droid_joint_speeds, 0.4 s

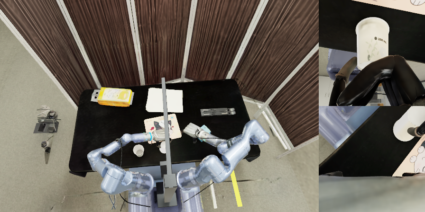R joints 40 -56 -1 -119 -75 42 -33, 290 -182 147, -25 24 -94, 69 72 0, 90, tips -22 74 136, -33 149 141, -31 78 86, -48 80 77, -59 83 58. L joints -35 -104 -50 -82 57 -25 73, 271 -15 80, -54 -20 -82, 33 -94 1, 54, tips 9 91 122, 28 139 142, 27 83 82, 38 88 64, 54 84 56. Camera -151 17 1374, 50 -1 -87, -7 -100 -2

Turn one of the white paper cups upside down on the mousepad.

[0.00, 0.00, 0.00, 0.00, 0.00, 0.00, 0.00, 0.11, 0.000, 0.000, 0.000, 0.000, 0.000, 0.000, 0.000, 0.000, 0.000, 0.000, 0.000, 0.000, 0.000, 0.000, 0.000, 0.00, -0.01, 0.00, 0.01, 0.00, 0.00, 0.00, 0.48, 0.000, 0.000, 0.000, 0.000, 0.000, 0.000, 0.000, 0.000, 0.000, 0.000, 0.000, 0.000, 0.000, 0.000, 0.000]
